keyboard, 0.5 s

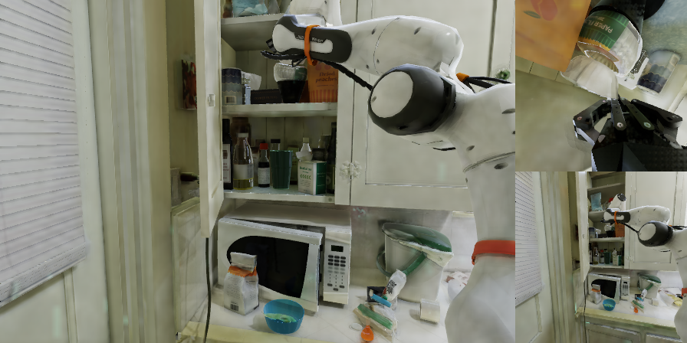R 60 -304 1048, -30 17 94, -83 45 -34, 2. Camera 551, 0 12 99, 100 -1 0

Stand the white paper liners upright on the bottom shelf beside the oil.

> a29 r4 s45 e1 x2
